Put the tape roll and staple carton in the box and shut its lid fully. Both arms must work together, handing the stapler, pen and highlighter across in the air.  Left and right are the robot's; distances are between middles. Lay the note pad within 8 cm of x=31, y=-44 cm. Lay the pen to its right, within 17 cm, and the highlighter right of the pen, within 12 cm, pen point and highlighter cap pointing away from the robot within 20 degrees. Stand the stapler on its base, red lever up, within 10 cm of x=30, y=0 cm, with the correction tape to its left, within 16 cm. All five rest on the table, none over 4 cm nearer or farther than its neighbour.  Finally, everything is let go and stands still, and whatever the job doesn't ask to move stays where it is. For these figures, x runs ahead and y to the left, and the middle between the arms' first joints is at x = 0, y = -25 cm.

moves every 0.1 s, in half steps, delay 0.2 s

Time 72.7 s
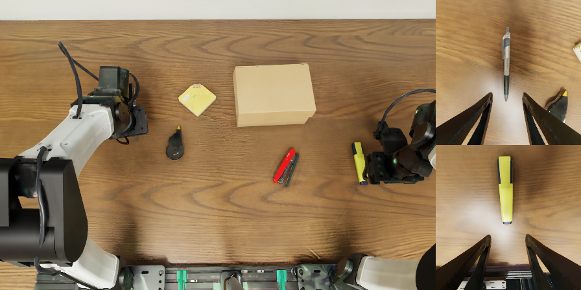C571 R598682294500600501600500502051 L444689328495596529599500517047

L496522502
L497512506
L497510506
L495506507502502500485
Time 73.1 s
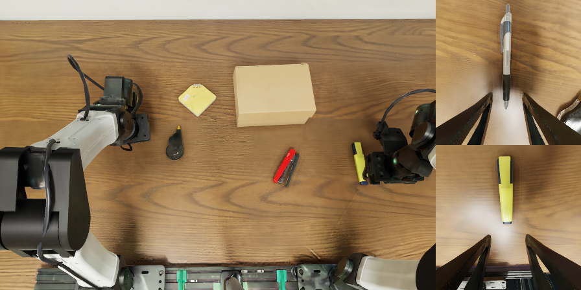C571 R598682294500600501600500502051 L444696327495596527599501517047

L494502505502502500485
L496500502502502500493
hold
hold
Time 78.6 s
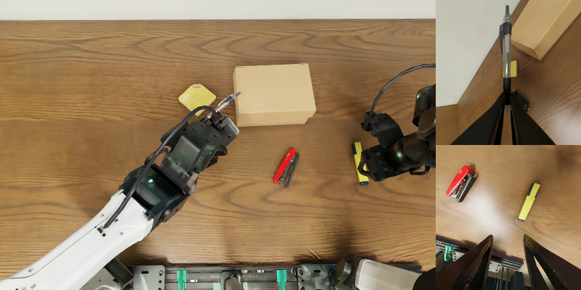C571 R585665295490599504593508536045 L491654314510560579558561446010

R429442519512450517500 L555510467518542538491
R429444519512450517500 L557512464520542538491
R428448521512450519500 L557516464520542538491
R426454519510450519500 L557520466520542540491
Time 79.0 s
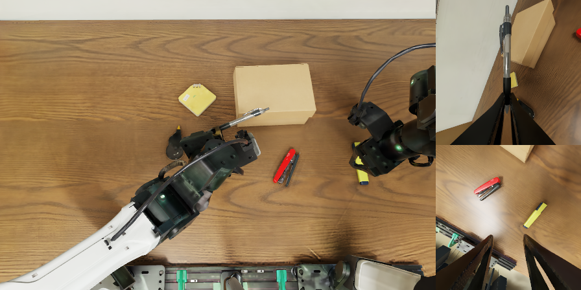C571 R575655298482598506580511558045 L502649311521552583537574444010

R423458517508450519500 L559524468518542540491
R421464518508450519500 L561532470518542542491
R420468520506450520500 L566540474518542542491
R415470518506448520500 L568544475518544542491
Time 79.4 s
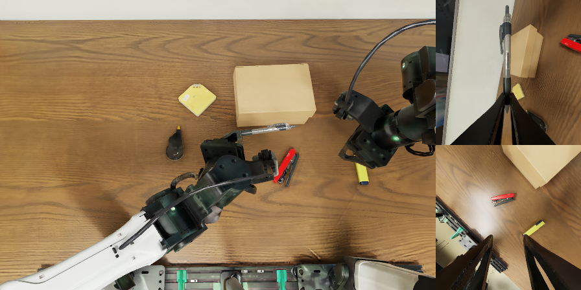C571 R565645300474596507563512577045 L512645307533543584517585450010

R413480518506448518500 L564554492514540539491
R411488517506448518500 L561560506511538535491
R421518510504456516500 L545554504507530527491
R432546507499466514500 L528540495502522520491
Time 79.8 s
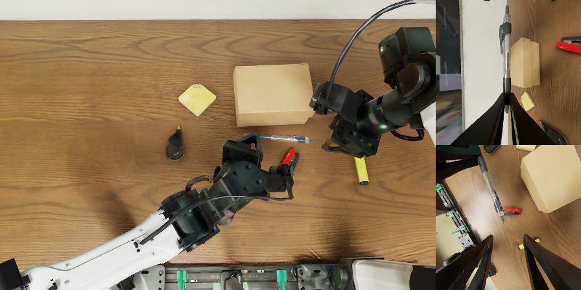C571 R553639303467594504540510591045 L522647306542538582496591460010

R454546502497478512500 L514524495499514512491
R465558493491486509500 L510520497499508508491
R467560493491492507500 L510520497499506506491
R469560491490494505500 L508520497496506504491
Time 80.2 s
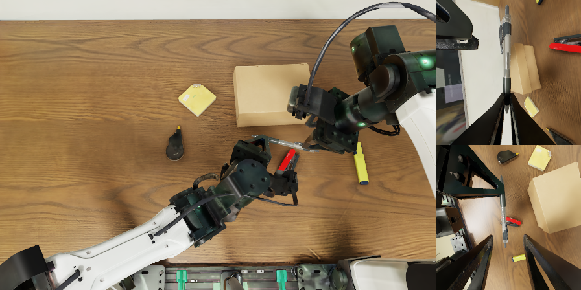C571 R544642304462592502525508596045 L526650307546540580485592463010

R475546488490496505500 L508516497496504502491
R479540490490500503500 L506512497
R479538492490500503500 L502508500
R479536490490500503500
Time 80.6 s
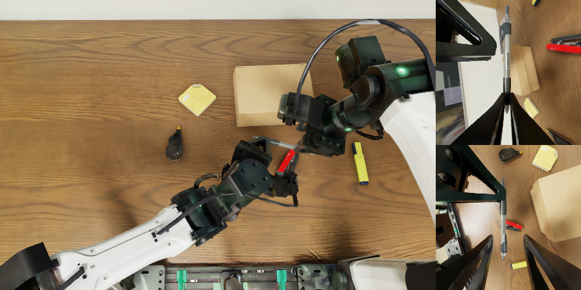C571 R542648304461592501522508597045 L526652306546541578483591462010

R483536490490500503500
R483536490492500503500
R485532491492500503500
R485530489492500503500
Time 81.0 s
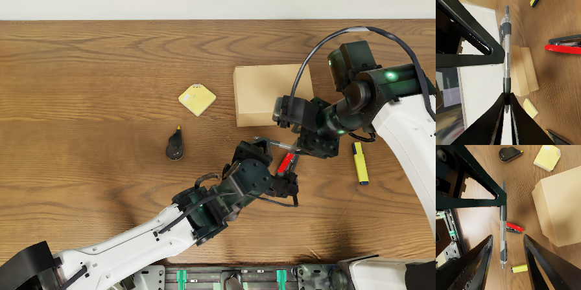C571 R540651304461592501522508597045 L527653306547542578482591462010

R485530491492500503500
R487528489492500503479
R489522489492500503479
R491520489492500503490
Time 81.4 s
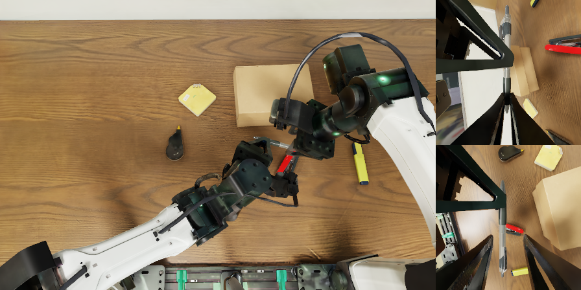C571 R539653304461592501522509597040 L527653306547542578482591462010

R491518491492500503500
R491518491492500503500
R491518491492500503500
R493514493494500503475
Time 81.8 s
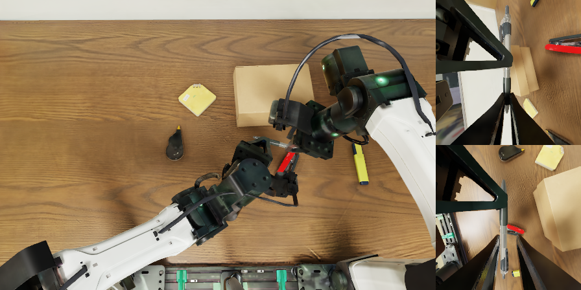C571 R538654304461592500522509597025 L527653306547542578482591462010

R493510495494500503475
R498508500498500500490
R498508500498500500490 L504498496
R500506500498500500490 L502498496
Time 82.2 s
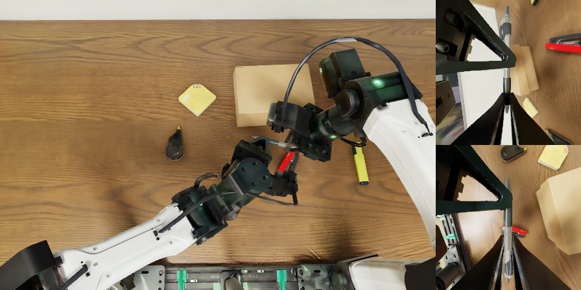C571 R538655303460592499522511597011 L526653307546542578483591462010

R500506500
R500506500
R500504500
hold
L502496500
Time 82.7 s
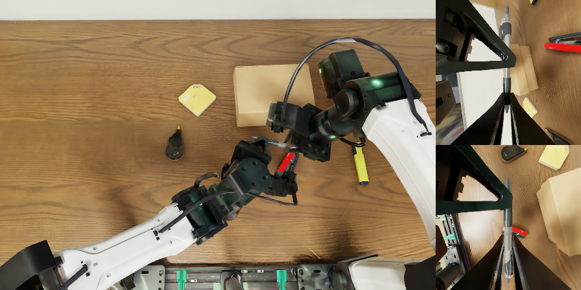C571 R537655303459591498522512597011 L526653307546543578482590461010

L502496500
L502496500
L502496500
L502496500
L502496500
hold
L502496500
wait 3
L500496500502500500529
L502496500502500500529
L500500500500500502520
R500492502 L496508496
R500488502 L496508498
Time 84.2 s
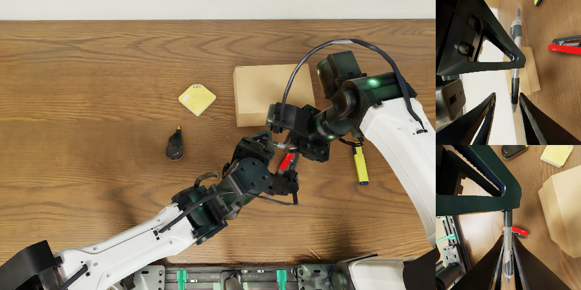C571 R538657303460592497522513597011 L527652307547540579485591462037

R498490502 L498504498
R498490502 L486490477
R498490502 L474478456
R500490502 L465468447500496496500
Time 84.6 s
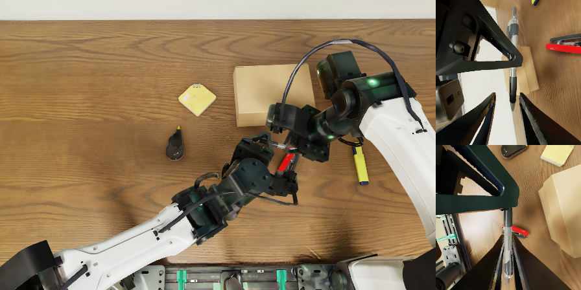C571 R538657303460592496522514596011 L526653306546542578483590461037

R498490502 L455480450495488494500
R512472503504508500490 L447504469487474493500
R528458503502518500490 L442516486481462488500
R547464506504532498490 L438524504478454484512
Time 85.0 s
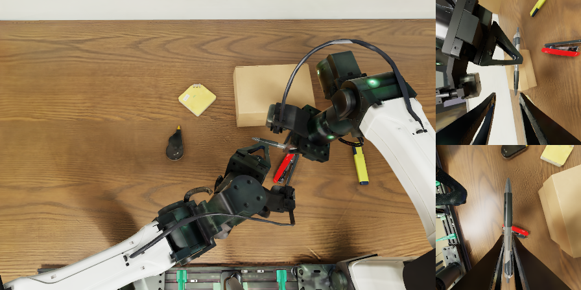C571 R538657303460592497523513597011 L523646297548542577484591461037

R561484508504544496490 L441520514480450478512
R566508502499550494490 L444514522479448474518
R568532495493552495490 L446510525481448472513
R570546495491554493490 L451504531481448470519
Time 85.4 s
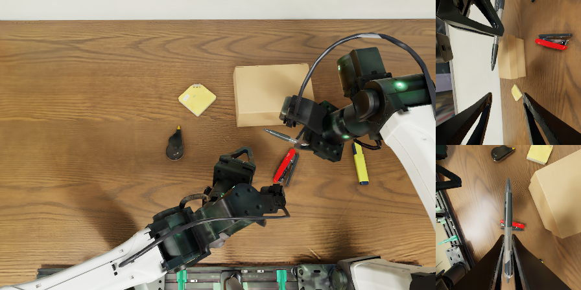C571 R544651304461592507536509593011 L515650296535550579496585448052

R568548495491554493490 L449506535481446472513
R566548494493554493490 L449514535481448474516
R565550492493556495490 L451522533479448474511
R565552490493556495490 L451528533480448476505
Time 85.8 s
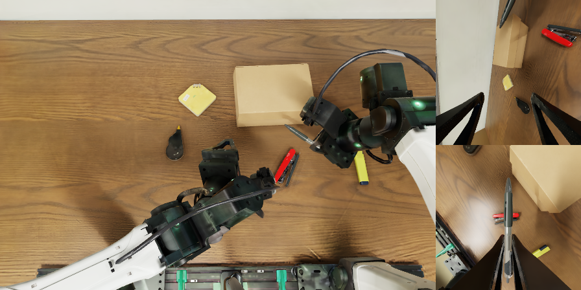C571 R554657304466593516559508580011 L507652298522556580519578440076

R565554490491556495490 L455526533480448476500
R563556490491556495490 L459528530479450474500
R561558490491556495490 L461530528479452474500
R559560488493556495490 L460534526477452474500
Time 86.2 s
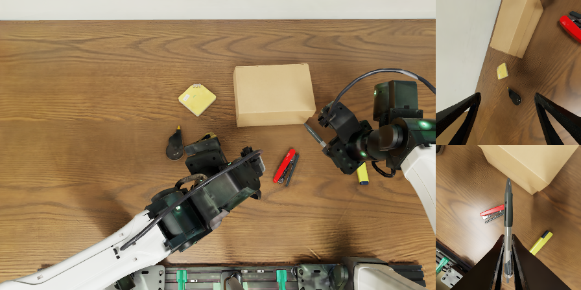C571 R563664304474593525579506561011 L500655302509564577542568439084

R559560488493556495490 L462536526475454474500
R557562486493556495490 L464538524475454474500
R557564486491558495490 L466538521477454474500
R551568483491558495490 L468542521475454474500
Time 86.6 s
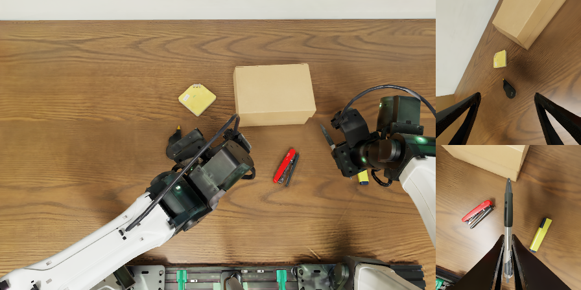C571 R571672305484594531592503539011 L493659305498572569562555445084

R547572483491558495490 L466542521476454476500
R532582481490546497490 L466544519476454476500
R524590480488534497490 L468544517476454476500
R516586476488522499490 L467544515476454476500
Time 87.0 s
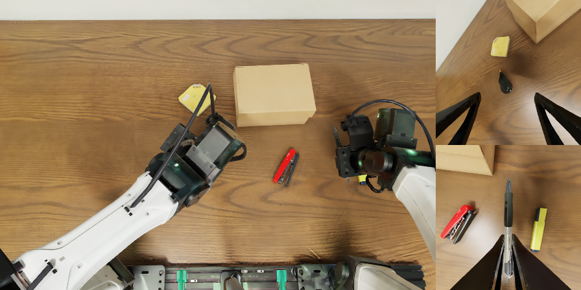C571 R577680306494593536599501514011 L487665308492580559580541455084

R512576477488514499490 L467546515476454476500
R508558477488508499490 L467548515476456476500
R506546479490506499490 L467548513474456476500
R506534481492504499490 L469548511474456476500
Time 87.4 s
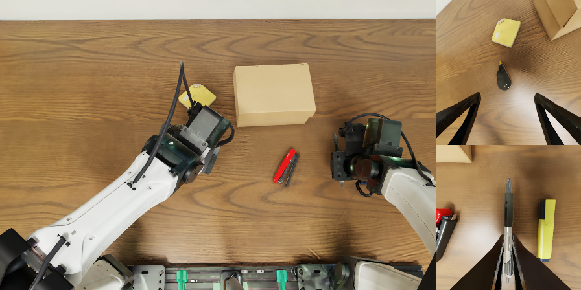C571 R579691305498594535600501505011 L482670310489588547592527472084

R506526481492504499490 L471548511474456476500
R506522481490504499490 L471550509474456476500
R506522483492504499490 L471550509474456476500
R506522483492504499530 L471550509472456477500
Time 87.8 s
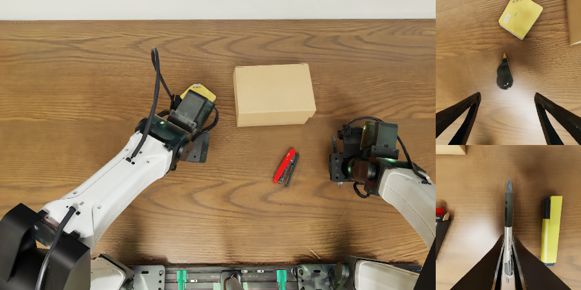C571 R579693305498594534600501504011 L477676313490594533599514491084

R506520483492504499530 L471550507472456477500
R505486493498504498521 L480538504480468484500
R507450507504502498500 L492526499487482491500
R508426521510502497500 L498514498491492495500
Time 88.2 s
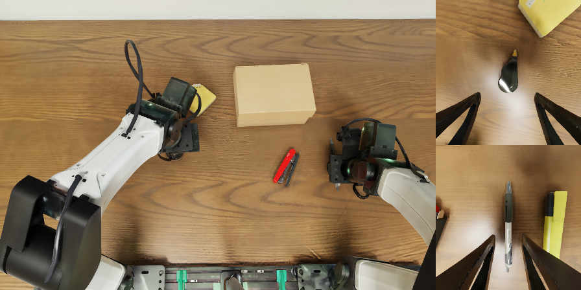C571 R579695303498595532600501503039 L472682314494598520599503512084

R500406536518508496500 L496514498494494497500
R487404527516516498500 L494514499494496499500
R462436504508524499513 L490516497494496501500
R445464493502528500513 L492512499
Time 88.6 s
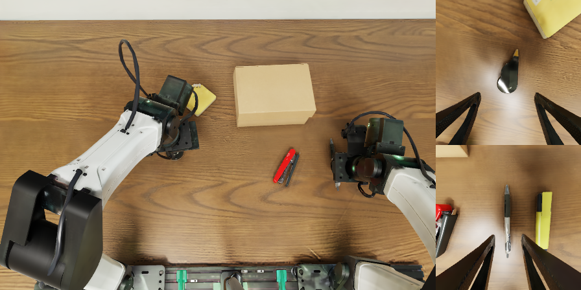C571 R579687303500595531600500501039 L472683314497598517599500517084

R435480490502534500518 L494508499
R435480494506538499513 L496504500
R436480498510542499518 L498500500
R437484496510544499513
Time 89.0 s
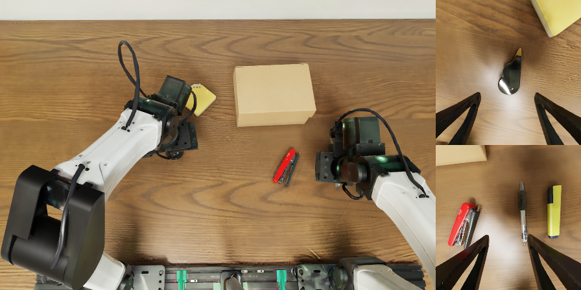C571 R569683300503595530600499493060 L471685314496599515598501518084

R444488499510544499507
R452490505510540499500
R461492508510536499500
R477488510510526499500
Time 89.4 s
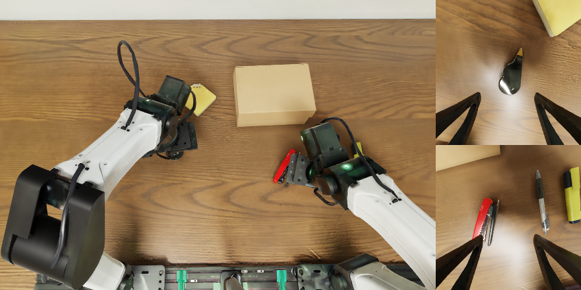C571 R557684297508595530598498478075 L471685314496599515598501518084

R481488512508522499500
R481488512508518499500
R477490510506516499500
R479490510506514499500
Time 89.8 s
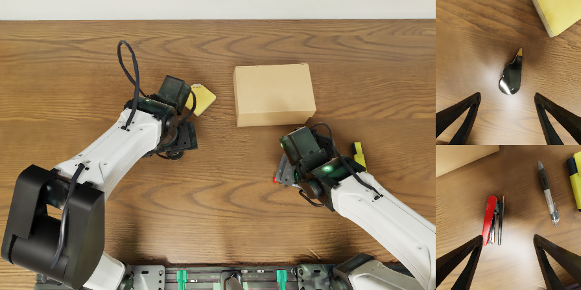C571 R552684297512594531594498467075 L471685314496599515598501518084

R481488512506512497500
R481488510506510497500
R481488510506510499500
R483488512506508499500
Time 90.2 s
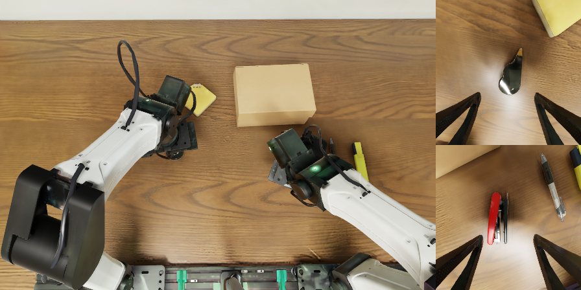C571 R549685296515594531592498462075 L471685314496599515598501518084

R489488513506506499500
R493488513506504497500
R495486511
R495486511
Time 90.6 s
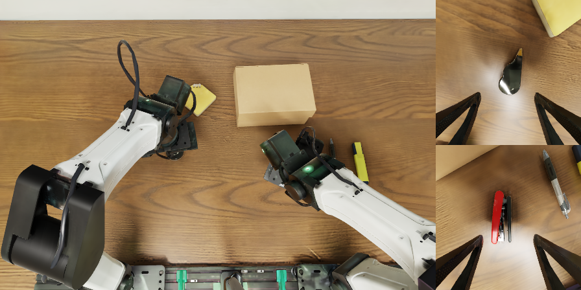C571 R547686296515594531591499458075 L471685314496599515598501518084

R495486513
R495486513
R497490510
R499494506
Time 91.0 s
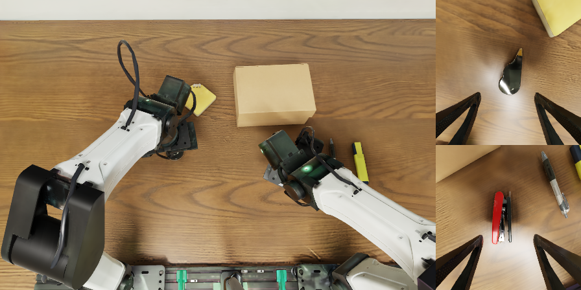C571 R547685297516593532591499458075 L471685314496599515598501518084

hold
hold
hold
R494524499500498502500 L504526498
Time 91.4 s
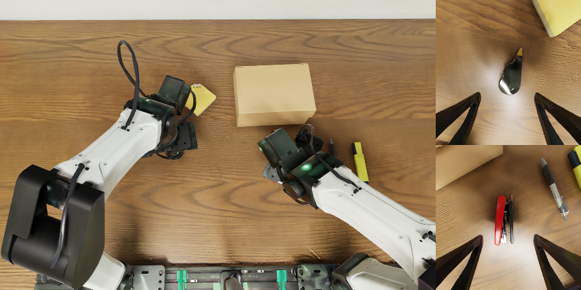C571 R547684298517593533591499457075 L471685314496599515598501518084

R489550495500494502500 L505550493500504500500
R495564488 L503564488
R510570475492496497500 L495572470490502503500
R512554479494498497500 L495556474492502503500
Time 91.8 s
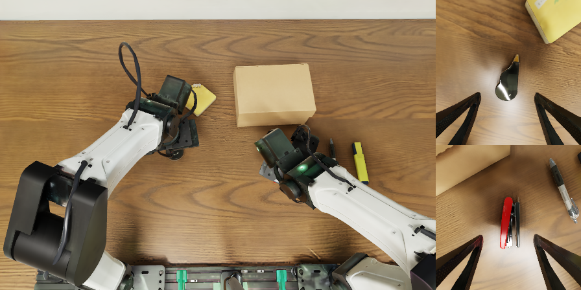C571 R545687300515592536591502459075 L472687317497598519598499518084

R508540483494498497500 L496542480494502503500
R509528485 L498532482
R507522487 L498528484
R507516489498498500485 L498524480494502503486
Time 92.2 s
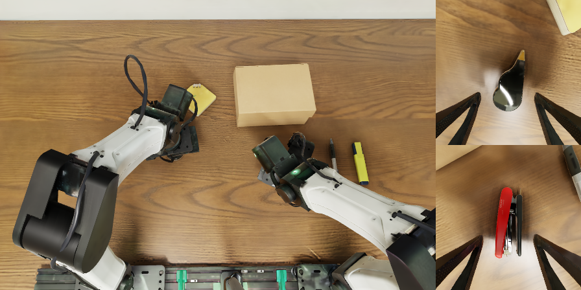C571 R545694299516593534591500459075 L472694316497598517598500518084

R507514487498498500485 L498520480494502503486
R509514485496498498492 L498518480496502500493
R509514485 L498518482
R509514485 L498516480
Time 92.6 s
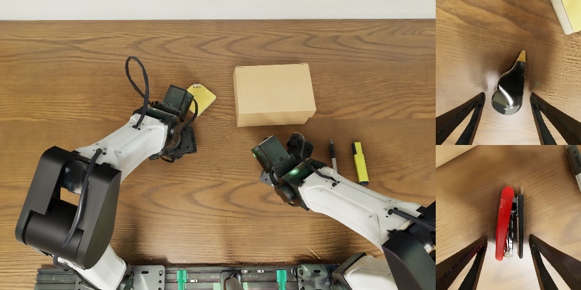C571 R545694299515593534591500459062 L472695316497599517598500518070

R507512489 L499512486
R503506494498500500483 L501506492498502500485
R500502498498500500483 L502504496500500500485
R500502498500500500492 L502502498500500500493
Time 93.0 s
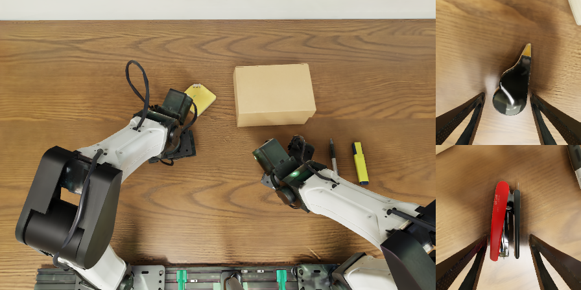C571 R546696297516593533591499459057 L471697314496599515598501518067

hold
hold
hold
R500500500500500500460 L502500498500500500460
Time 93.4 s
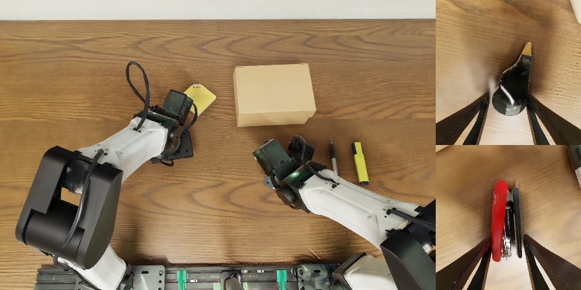C571 R546696297516593533591498459046 L471697314497599515598501518056

R500500500500500500460 L502500498500500500460
R500500500500500500474 L500500498498500500460
R500500500500500500475 L500500498498500500460
R500500500500500500475 L500500498500500500460
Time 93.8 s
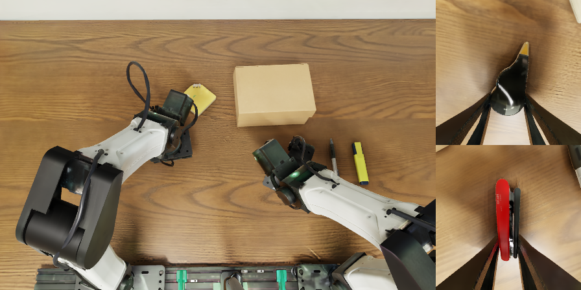C571 R546696297516593533591498459026 L471697314496599516598501518048

R493462509504500504490 L505460510504500498490
R486422519509500507490 L508420521510500497490
R487410515507500505490 L506410516508500497490
R488410517507500505490 L506408520510500497490
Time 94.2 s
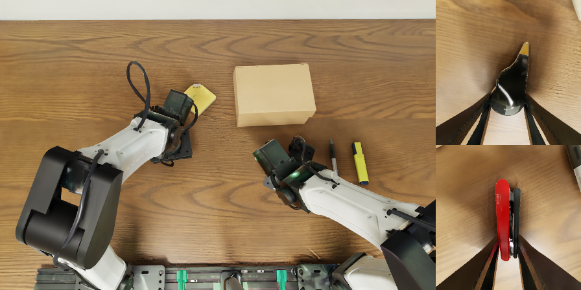C571 R547695296518593531591496459026 L471697312496599513598502518048

R491442513506500503490 L504430522510500497490
R491464513507500505490 L504454524512500497490
R490472517509500505490 L506464525512500497490
R490472517509500505490 L504464524512500497490
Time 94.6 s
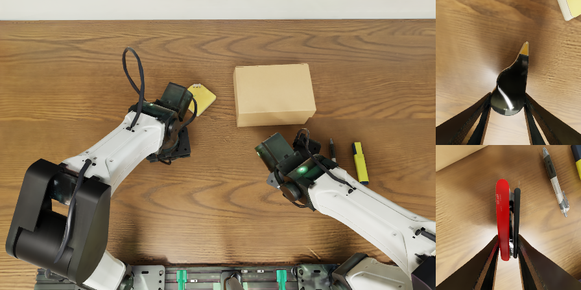C571 R547687295518594530591495459026 L471689311495599510598503518048

R490472517509500505490 L505464526512500497490
R490472517509500505490 L505464526512500497490
R489476515507500505490 L504470522512500497490
R495486509 L501480514508500499490
R498494504 L498492504
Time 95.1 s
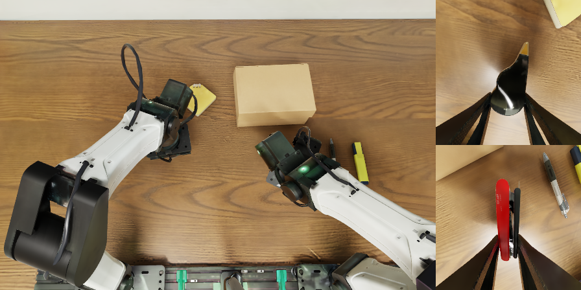C571 R546684296517593532591498459026 L471686313496599513598502518048

hold
hold
hold
hold
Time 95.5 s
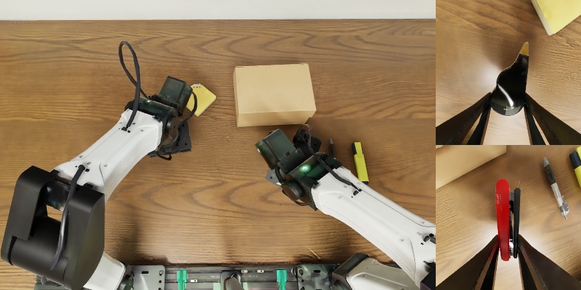C571 R546683297516593533591499459026 L472685314497599515598501518048

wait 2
L471490493500502500490
L444480483500504500490
L434478478500506500490
L424488465496508500490
L422500457492512501490
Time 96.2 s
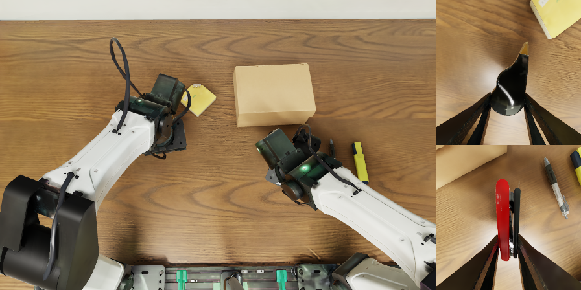C571 R545683297516593533592499460026 L467681314497598518599500517048

L428504459492512501490
L428506461492514499490
L427510457492516499490
L430514459492514499490
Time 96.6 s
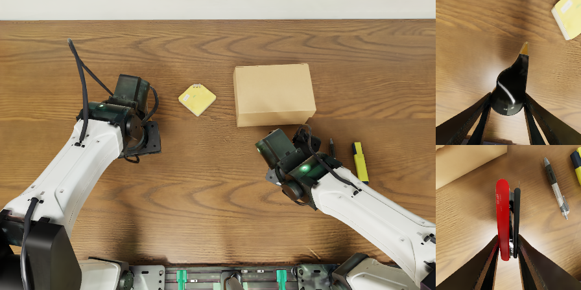C571 R545683297516593533592499460026 L454676311496598519599501515048

L432516458492516497490
L429520457492516497490
L436522458492516497490
L442528459494516497490
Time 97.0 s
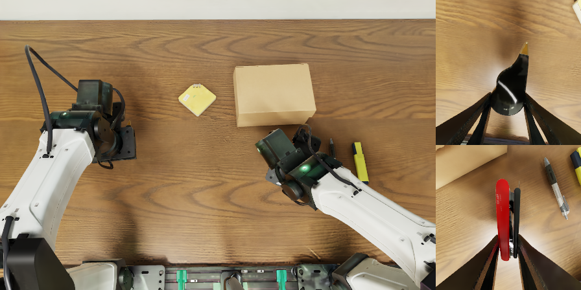C571 R545683297516593533592499460026 L441675307496598518599502512048

L444534461493516495490
L446548463493516495490
L451560469495516494490
L475580472493516495490
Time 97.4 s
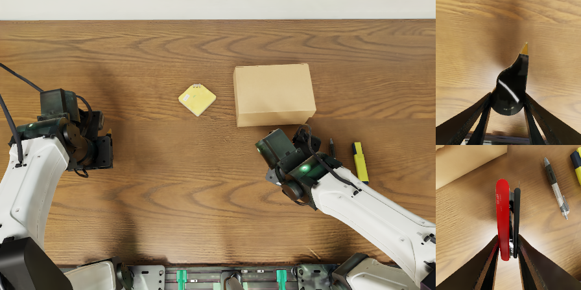C571 R545683297516593533592499460026 L429677302496598517600502509048

L495596474491512493490
L512596475489510491490
L511586473489504489490
L512566475489502491490
